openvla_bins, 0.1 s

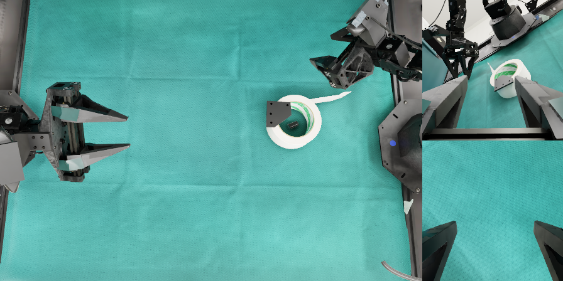R 240 -194 785, -54 -32 78, 66 -74 16, 69. L -141 -11 581, 100 2 2, -3 92 39, 40. Camera 814, 2 -20 -98

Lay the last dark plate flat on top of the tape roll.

137 123 130 128 130 137 243 128 128 128 128 128 128 141
